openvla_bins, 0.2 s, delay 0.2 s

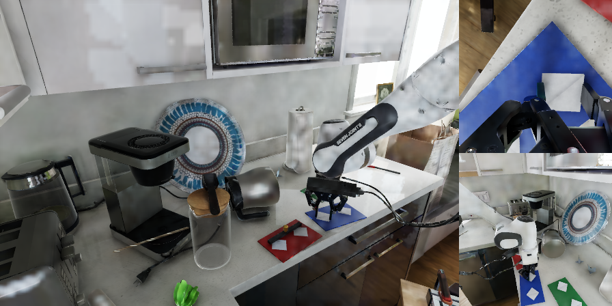R 335 220 911, 4 93 38, -92 -11 38, 43. Camera 576, -3 -92 -38

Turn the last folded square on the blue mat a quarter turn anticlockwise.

128 128 128 124 64 101 121
